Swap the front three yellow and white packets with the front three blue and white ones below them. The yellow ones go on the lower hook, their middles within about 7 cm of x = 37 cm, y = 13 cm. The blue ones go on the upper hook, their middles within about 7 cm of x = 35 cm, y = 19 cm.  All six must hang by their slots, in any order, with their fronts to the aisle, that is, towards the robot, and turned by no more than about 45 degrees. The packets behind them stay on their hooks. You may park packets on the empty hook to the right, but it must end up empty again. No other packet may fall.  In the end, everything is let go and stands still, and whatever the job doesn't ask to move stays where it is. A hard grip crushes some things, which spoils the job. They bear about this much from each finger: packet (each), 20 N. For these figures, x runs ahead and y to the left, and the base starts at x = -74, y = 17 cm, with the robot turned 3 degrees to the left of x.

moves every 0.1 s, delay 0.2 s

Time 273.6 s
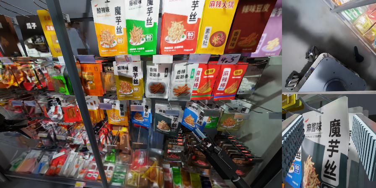C522 R577599352454457578587496549043 L375576313501596529578481560085 E500523

R410502514499517504516
R424500515499514504509
R444498522499510503506
R460497529500506502500
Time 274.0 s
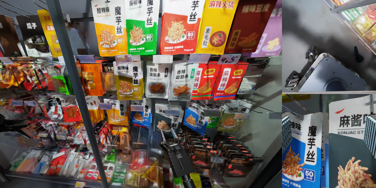C522 R537600357478457587597498523064 L375576313501596529578481560085 E500523

R472497543500504501500
R477497554500504501500
R484496565500503501500
R491495571
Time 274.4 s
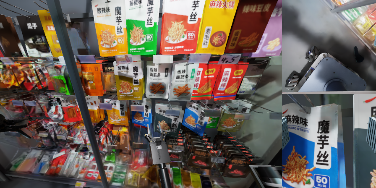C522 R518601374491457590600500510068 L375576313501596529578481560085 E500523

R496496541
R499497509
hold
hold
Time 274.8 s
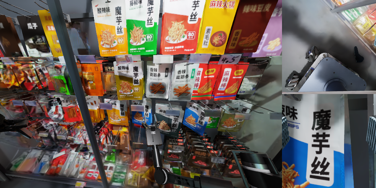C522 R515600396493457590600500508068 L375576313501596529578481560085 E500523

hold
hold
hold
hold
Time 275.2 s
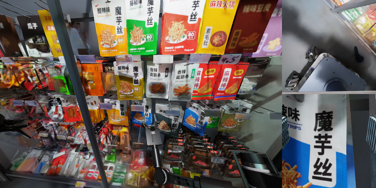C522 R514600395493457590600501508068 L375576313501596529578481560085 E500523

hold
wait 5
R494492521500504499515
R487483541500507499515
R489480538501504500511
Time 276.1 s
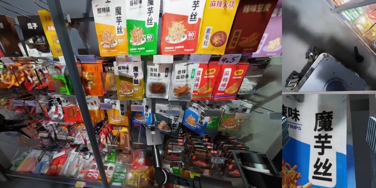C522 R515600397494458590600500507070 L375576313501596529578481560085 E500523

R494483530
R500488525
R501489520
R499492513
